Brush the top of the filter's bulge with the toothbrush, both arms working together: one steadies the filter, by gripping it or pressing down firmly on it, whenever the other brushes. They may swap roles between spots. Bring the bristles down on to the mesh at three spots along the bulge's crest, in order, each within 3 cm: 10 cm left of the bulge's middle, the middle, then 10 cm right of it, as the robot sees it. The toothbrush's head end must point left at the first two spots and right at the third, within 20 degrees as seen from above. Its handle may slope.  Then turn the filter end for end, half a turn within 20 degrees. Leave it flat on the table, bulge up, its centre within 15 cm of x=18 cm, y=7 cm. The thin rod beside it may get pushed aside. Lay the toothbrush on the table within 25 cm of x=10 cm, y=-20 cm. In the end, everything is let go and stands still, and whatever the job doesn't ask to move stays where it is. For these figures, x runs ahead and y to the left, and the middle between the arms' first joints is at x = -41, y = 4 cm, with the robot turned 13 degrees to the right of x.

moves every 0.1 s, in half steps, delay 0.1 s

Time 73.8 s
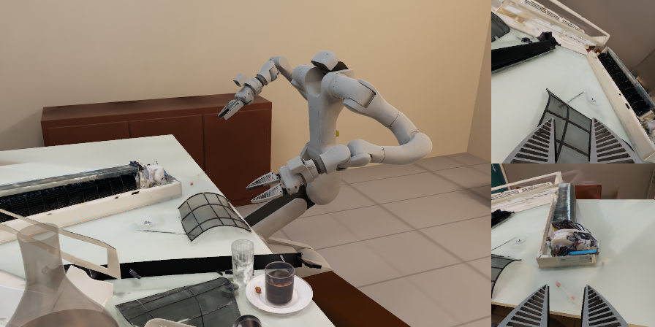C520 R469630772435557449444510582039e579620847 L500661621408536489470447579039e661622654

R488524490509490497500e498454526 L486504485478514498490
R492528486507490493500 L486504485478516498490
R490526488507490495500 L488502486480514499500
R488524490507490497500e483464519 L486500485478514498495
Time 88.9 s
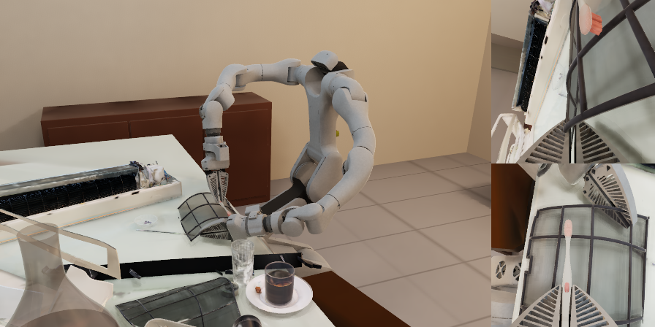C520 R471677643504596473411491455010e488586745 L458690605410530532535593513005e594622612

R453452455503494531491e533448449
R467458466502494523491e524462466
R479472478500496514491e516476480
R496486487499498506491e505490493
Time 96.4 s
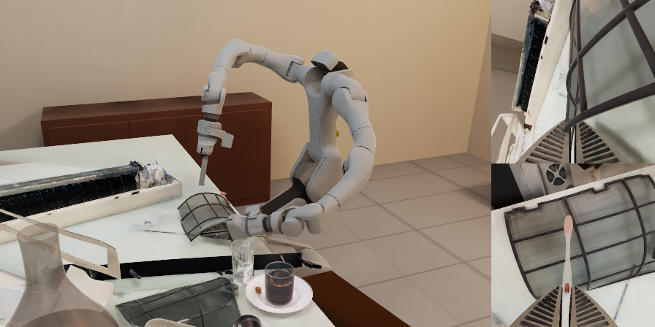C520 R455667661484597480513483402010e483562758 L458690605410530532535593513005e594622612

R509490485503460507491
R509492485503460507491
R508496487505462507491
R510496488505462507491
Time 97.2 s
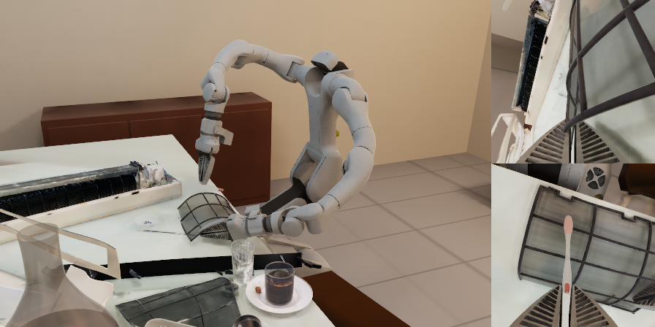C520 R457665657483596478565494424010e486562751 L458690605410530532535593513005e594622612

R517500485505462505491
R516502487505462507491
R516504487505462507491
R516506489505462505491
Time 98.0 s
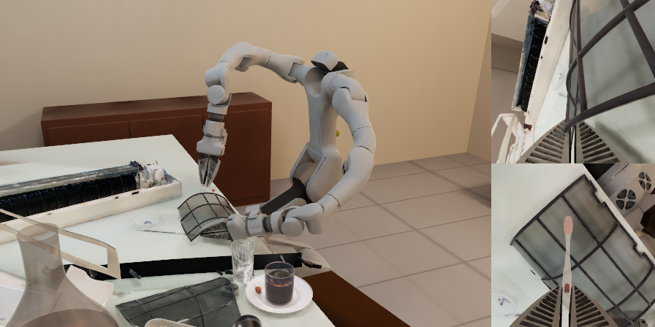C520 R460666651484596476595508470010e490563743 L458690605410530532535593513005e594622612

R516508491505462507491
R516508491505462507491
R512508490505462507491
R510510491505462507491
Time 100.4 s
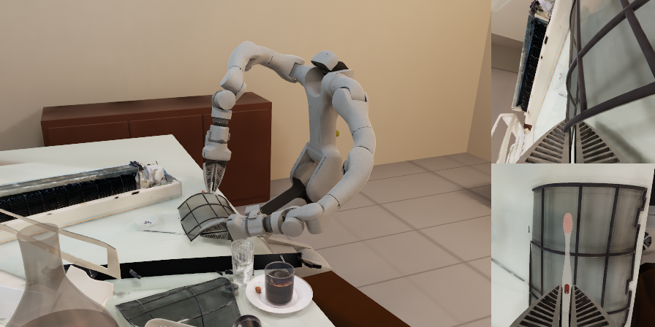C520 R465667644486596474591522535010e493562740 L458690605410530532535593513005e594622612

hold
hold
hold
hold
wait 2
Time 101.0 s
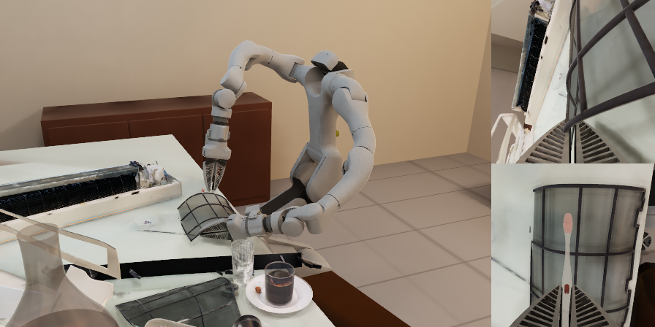C520 R465666644487596475591522535010e492561740 L458690605410530532535593513005e594622612

hold
R496498511502500500491
R492496521504500499491
R487494526 L500494500
R485494528504502501491 L500486500
R487494528506502499491 L507482495500496500495
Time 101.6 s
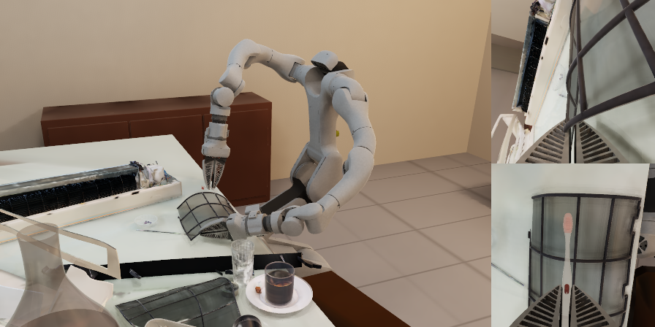C520 R464665648487596477591520535010e492560742 L458688606410529532535593513005e596622612

R489496529506500499491 L513484494498492500495
R487496528504500501491 L523500494498488498495
R489496529504500499491 L532512493501484496495
R489496529506500499491 L535516496501482496495
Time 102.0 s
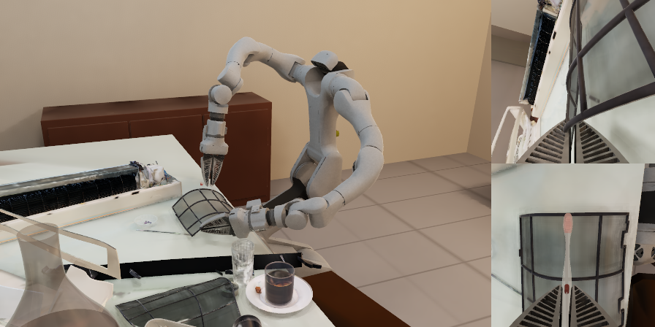C520 R462665655488598481592518536010e491557744 L460684603407529523533593516005e606622613

R487496526 L535518498501480496495
R487498526504500499491 L535518500501480496495
R489498529504502499491 L534518502502482498495
R490498525504500499491 L534514502502482498495
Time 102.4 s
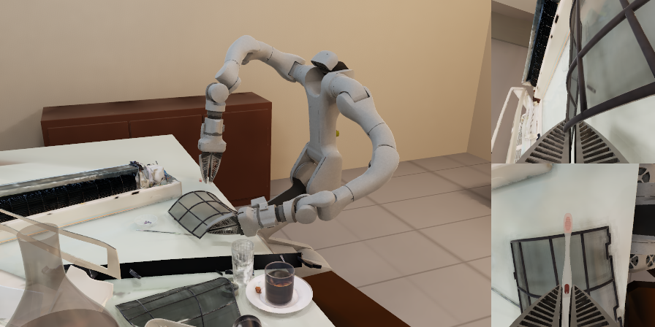C520 R461664660489598485592516536010e490556746 L466685601405529510531593520005e619623617

R489500529504500499491 L531510499502480498495
R489500527504500499491 L530512501500482498495
R491500527504500499491 L532512501500482498495
R492500525504500499491 L530508501500480498495
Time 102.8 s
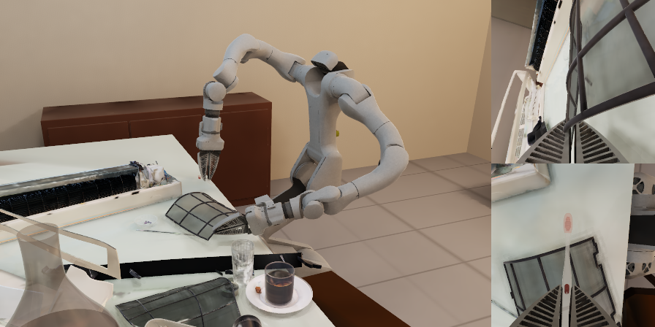C520 R459664667490599489592513536010e490554748 L472685600405529495527593525005e629625623

R492500525504500499491 L530508501500480498495
R491502527504500499491 L526508500500484498495
R491504527 L522506502500486498495
R493504527502500500491 L518504501500486500495
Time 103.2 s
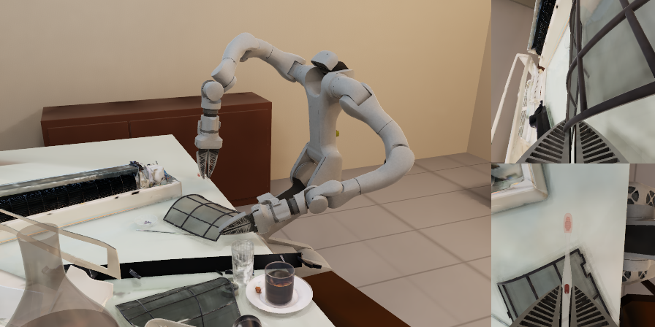C520 R458664672491599492592511536010e489553750 L476686600406530484525593528005e635628628

R491504527504500501491 L518502501500486500495
R489504527 L518504503502488500495e515506517
R491506527502500498491 L518504503502488500495
R491506527502500498491 L518504503500486498495
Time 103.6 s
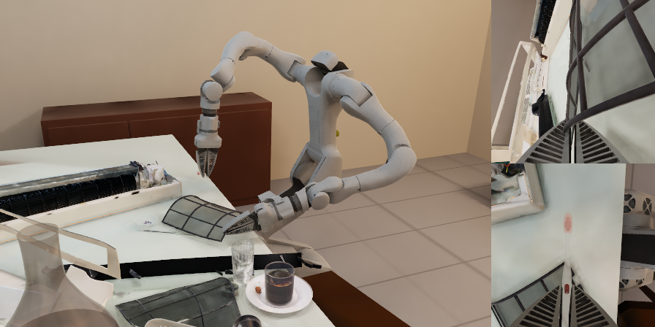C520 R456665678492599494593510536010e488552753 L480686600408530475522593531005e638630633

R493508527504500499491 L517502505500486500495
R494508525 L517502505500488500495
R494508525 L516502503500488500495
R492510525502500500491 L516502503500486500495
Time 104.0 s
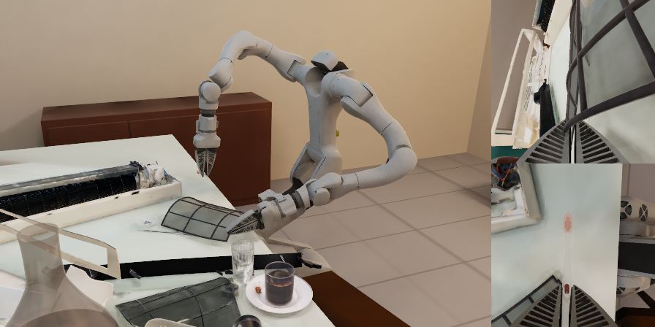C520 R456667683493600496593508537010e487551755 L483686600410530468519593532005e640632636

R490510525504500501491 L515502505500486500495
R492512525 L515500505500488500495
R494514525502500498491 L515500505500488500495
R492514523502500498491 L515500505500486500495
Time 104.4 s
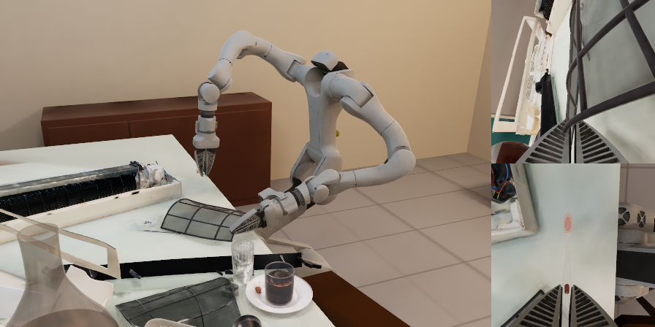C520 R454669688492600498593508537010e487551758 L486686601414530459516593534005e640636641

R494516523504500499491 L513500504500486500495
R498518526 L514498502500486500495
R498520524502498498491 L514498502500488500495
R494520521504500499491e500498500 L513498506500484500495
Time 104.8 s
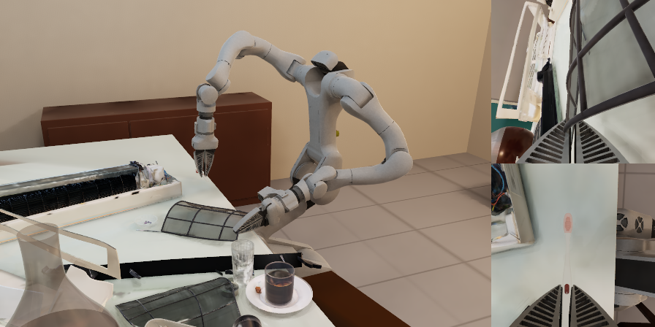C520 R453671693493600501593506537010e486551759 L489686602418530451513593535005e640640646

R494522521e501500494 L517498509500482500495
R499518516504498499491 L517496505502480502495
R497520516504498499491 L517498505502480500495
R497522516505500497491 L515496507500480500495
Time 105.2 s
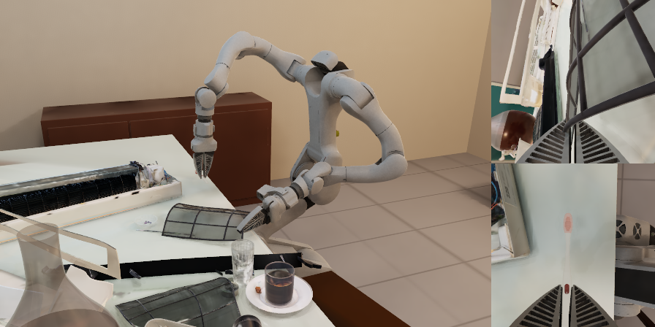C520 R452675698494600504593504537010e486552759 L492687604425531441509593537005e636645653

R497526520 L515496509500480502495
R497526518504500499491 L515498509500480502495
R495526517506500499491 L515498507500478500495
R495528515506500499491 L513498508500478500495e457528537
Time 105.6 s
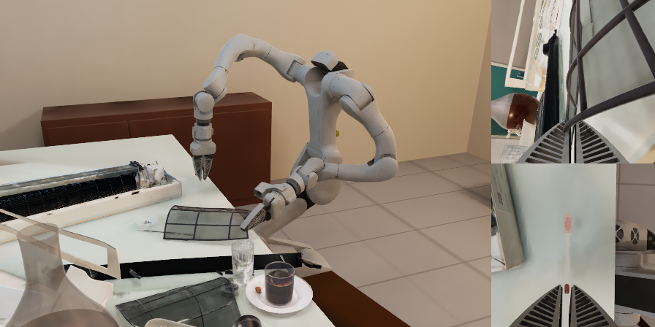C520 R451680702495600508593502537010e485555758 L496686607436530430502593537005e629651661

R497528516505500497491 L511500508500480500495
R500520510 L508498503500488500495
R499518506 L505500505500490500495
R499520508 L507500509500488500495e478514555
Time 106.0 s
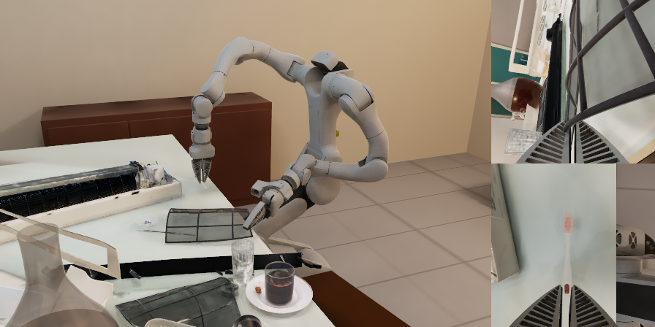C520 R451683704496599510593500536010e484557758 L498686608443530423499593537005e623655669

R497520508 L507500509500488500495e481512564
R497520508e500502498 L506508513502488500495
R497520508e501500496 L506508511502488500495
R498510498e501500496 L501502506500494500495e484504522
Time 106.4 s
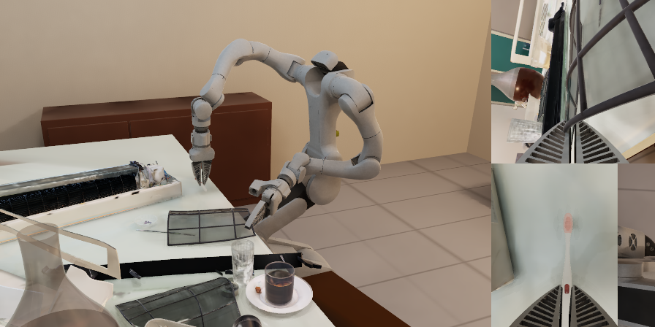C520 R450687706497599510593499536010e484558758 L499687610449530420496593537005e620657676

R499504496e500502498 Le494502497
R498508500 L502500502500496500495
R498508500e498504500 Le485504491
R500510502 L499500504500496500495
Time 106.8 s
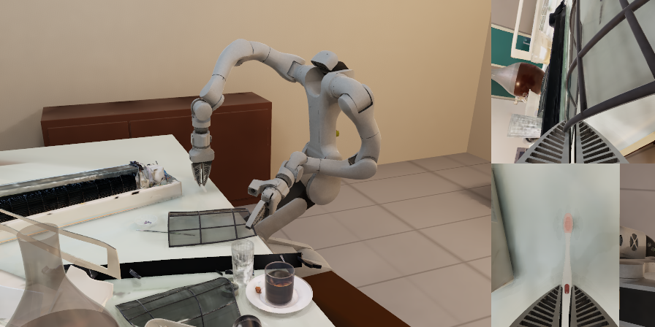C520 R450687706496599510593500537010e484558758 L500687610451530418495593538005e617658677

R500508502e498504502 Le488502490
R500510502 L499502504
R498514502 L500506502500498500495
R498514502 L499510504
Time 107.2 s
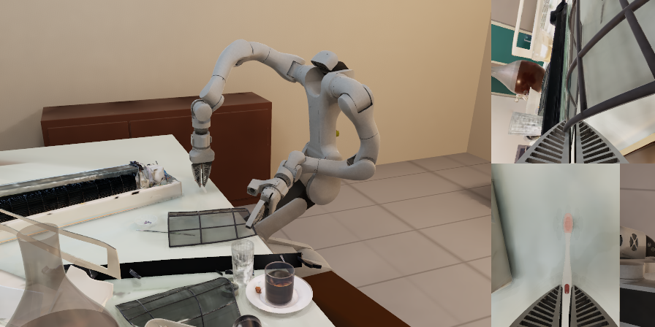C520 R450689706497599510593499536010e484559758 L500687610452530417494593537005e615658676

R496510501e498504500 L499506504e493502493
R496508501 L500506502
R498510502 L500502500498498500495
R500508500e498504500 Le491502492
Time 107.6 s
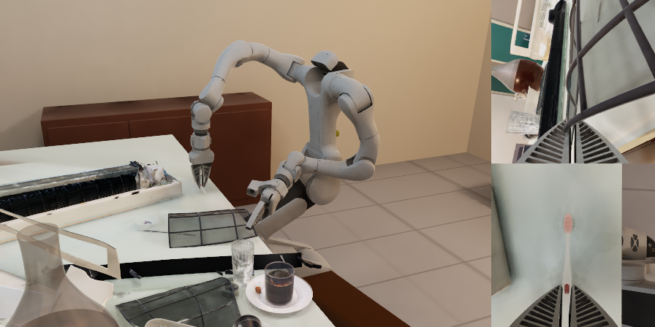C520 R449689707496599510593500537010e484560758 L500688611453530417494593537005e614658675

R500510500 L500504502
R500510502 L500502500
R498510502 L500504502
R498510502 L500506502
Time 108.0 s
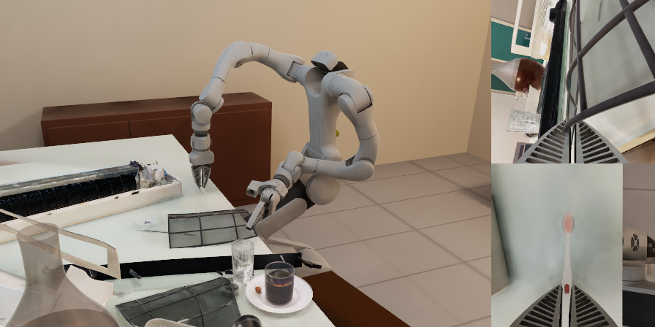C520 R450691707497599510593499537010e484560758 L500688611453530417494593537005e614658675

R498510502 L498504500
R496510501 L500504500
R496510501 L500504500
R496510501 L500506500
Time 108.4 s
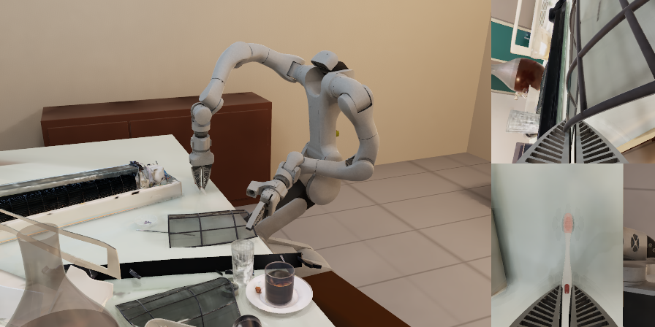C520 R450692707497599510593499536010e483561758 L500689611453530417494593537005e614658675

R496510501 L500506500
R496510501 L500504500
R496510501
R496508501 L500504500
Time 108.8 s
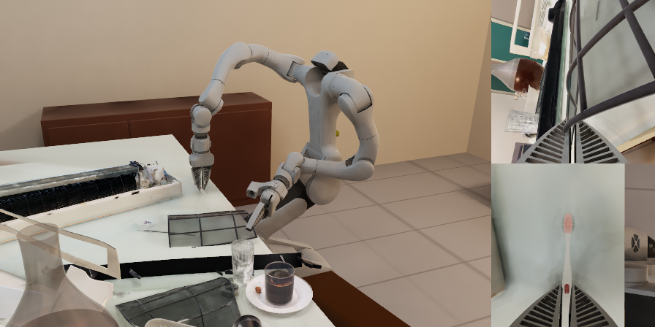C520 R449693707497599510593499536010e483562758 L500689611453530417494593537005e614658675

R496506499
R496504499
R498504500
R498504500
R498504500
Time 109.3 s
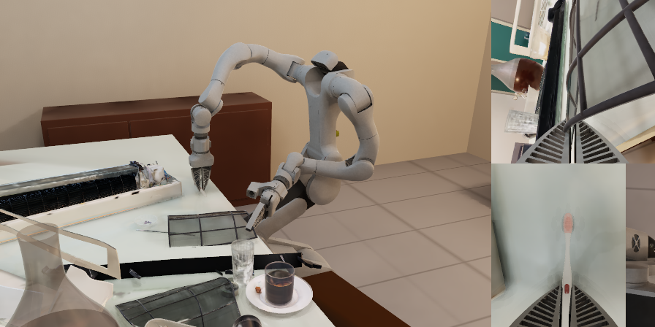C520 R449693707497599510593500536010e483562758 L500689611453530417494593537005e614658675

hold
hold
hold
hold
R500500500500500500527 L500500500500500500523
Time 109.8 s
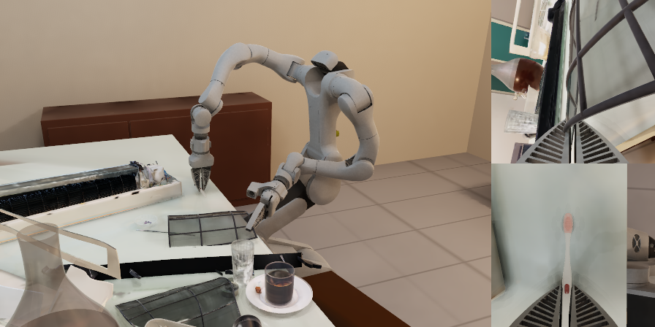C520 R449693707497599510593500537010e483562758 L500690611453530417494593537005e614658675

R500500500500500500527 L500500500500500500523
R500500500500500500520 L500500500500500500517
hold
hold
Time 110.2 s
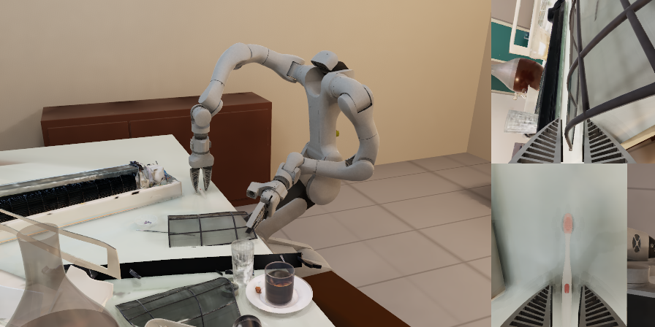C520 R449693707497599510593500537035e483562758 L500690611453530417494593537026e616658674

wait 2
R500488500 L510498504496516499500
R500476500 L519496505492530499500
R500470502 L527496511490538498500e627450457
R499468504 L524496516490540498500e620436451
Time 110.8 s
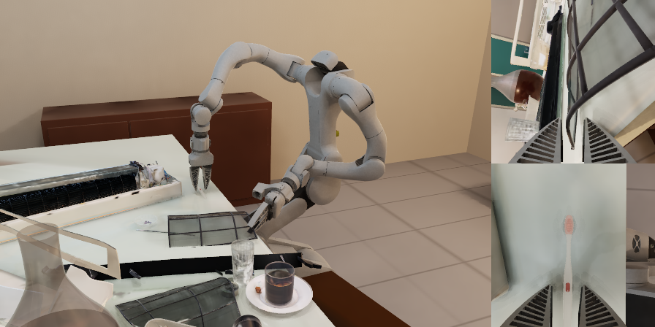C520 R449690708496599510593500537035e484559759 L503689611437526426501595533026e632650666

R501468504 L522500526492540497500
R501468504 L520498526490540496500
R499468506 L517498531490540498500
R499468508 L514500535490540498500
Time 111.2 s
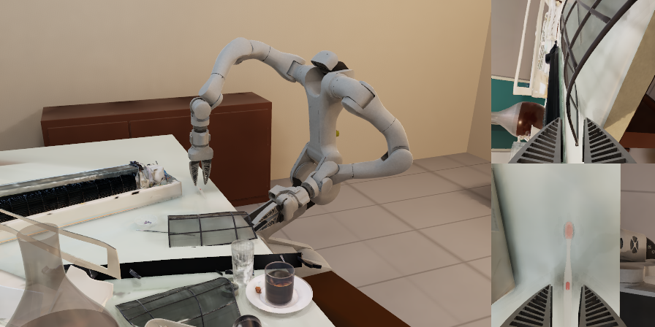C520 R448684709496599510593500537035e484555761 L506688615420522444509596525027e649636654

R499468508 L510500538490540496500
R496468510e509468506 L508504538490540496500
R496470513e509468508 L506504537490540496500
R498470510 L505506539490540496500
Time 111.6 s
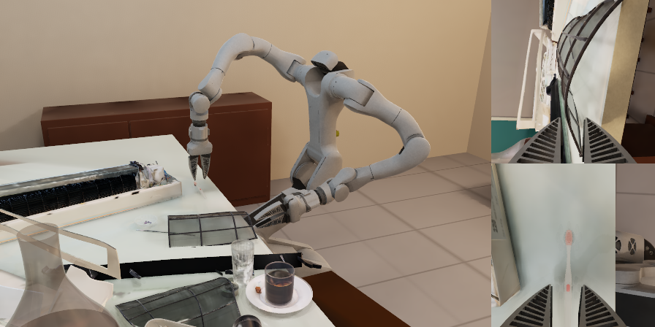C520 R447679711496599510593500537035e485551762 L507686620409520464515598516027e654622643

R500472514 L504506539492540497500
R497474516 L502506539492540497500
R495474517 L500506538490540496500
R495474519 L498506536490540496500
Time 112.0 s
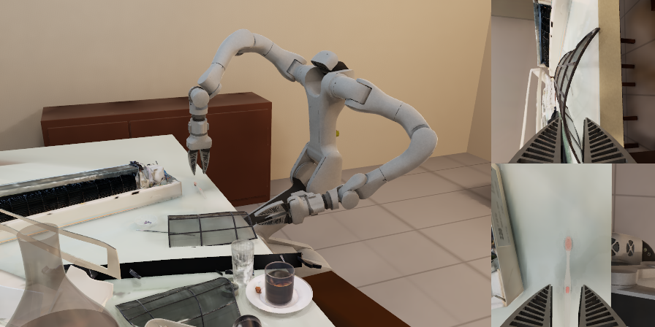C520 R446674714496599510593500537035e486546765 L507686627402519492519598503027e651610630

R494476521 L496506534490538496500
R494478521 L496506534490538496500
R494478521 L496504534492538499500
R495480519e510476510 L497504532492538499500
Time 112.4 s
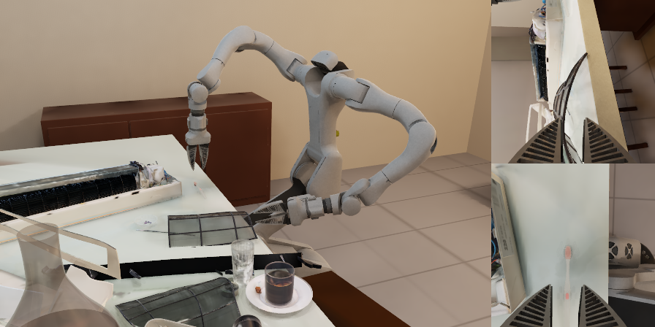C520 R445671718496599510593500537035e487543768 L506687632403520514520598494027e644603622

R496486513e510480504 L495502519492524499500e459478469
R499486508 L493500517492522499500
R500488512 L494502521492526499500
R500488514 L493502519492526499500
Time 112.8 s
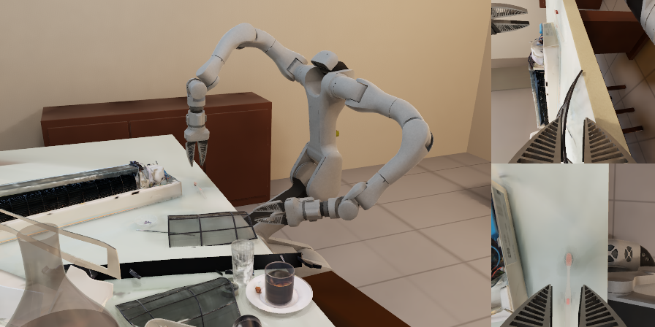C520 R444668721496599510593500537035e488541769 L505687636407522530518597486027e636599616

R500490510 L493502519494524499500
R501494504 L495502519494524499500e477508492
L493500515494522501500e487514496
L492498509496516501500
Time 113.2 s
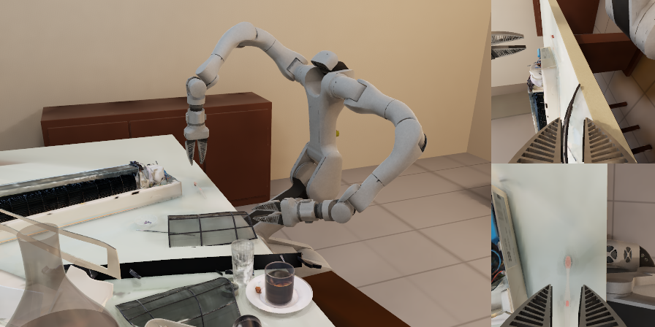C520 R444668722496599510593500537035e488540771 L505688640413524544516597479027e629598612

L490496509494516501500
L494500511494516499500
Re507490493 L494498509496514499500e494518501
Re507490493 L495500507496514499500e501526504
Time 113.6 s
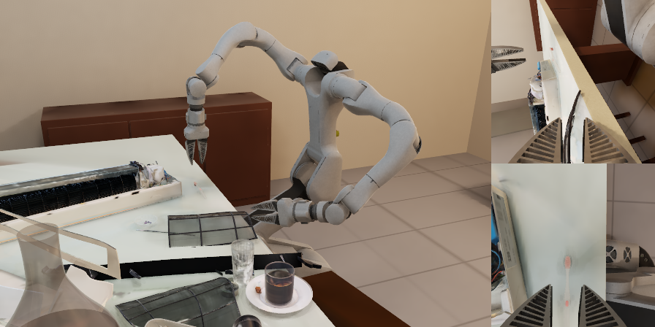C520 R444668723497599510593499536035e489539770 L504688642419526552514596475027e625600611

R501498494 L491496505498510502500
L493496505496510501500
L497500506496508501500
L497502504496508499500e497518504
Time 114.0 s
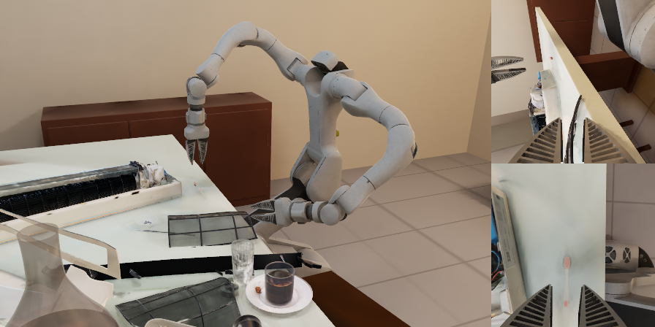C520 R444667722497599510593500537035e489539770 L503687643423527557512595472027e623603611

L499504506498508500500e499522504
L493498505498508502500
L495500505498510500500
L495500503496510499500
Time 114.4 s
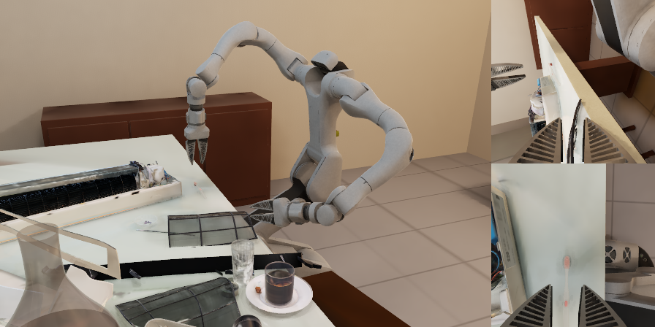C520 R444667722497599510593500537035e489539770 L503688644426527561511595471027e622605611

L495498503496508501500e492514501
L497500506496508501500e493518503
L495500507498508500500
L495500505498508500500
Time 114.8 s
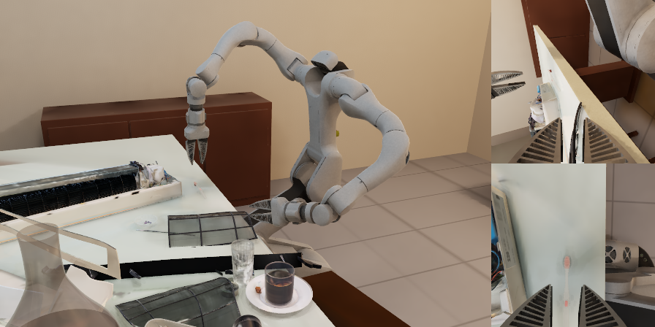C520 R444667722497599510593500537035e489538770 L503688645429528565509595469027e620606611

L496500501498506500500
hold
hold
L504504501
